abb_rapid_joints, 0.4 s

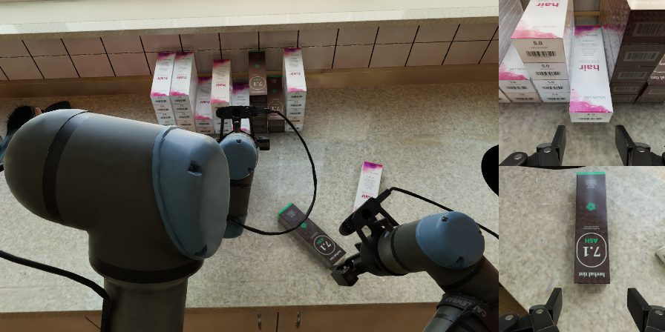R joints -45 -80 -160 -6 89 4, 326 -176 52, 32 27 -91, 65 -76 0, 70. L joints -105 -128 -114 16 102 -12, 650 41 46, 72 0 -70, 0 -100 0, 56. Camera -6 2 844, 59 2 -81, -1 -100 -3
T_ROB_R: MoveAbsJ [-44.9,-80.2,-160.0,-6.4,89.0,4.2], vmax, fine, tool0;
T_ROB_R: g_MoveTo 69.9;
T_ROB_L: MoveAbsJ [-105.4,-128.0,-114.4,15.7,101.7,-11.6], vmax, fine, tool0;
T_ROB_L: g_MoveTo 55.6;

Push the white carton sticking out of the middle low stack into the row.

T_ROB_R: MoveAbsJ [-44.9,-93.1,-158.5,4.9,88.9,4.5], vmax, fine, tool0;
T_ROB_R: g_MoveTo 69.7;
T_ROB_L: MoveAbsJ [-104.8,-129.2,-111.9,14.6,101.3,-11.1], vmax, fine, tool0;
T_ROB_L: g_MoveTo 18.0;
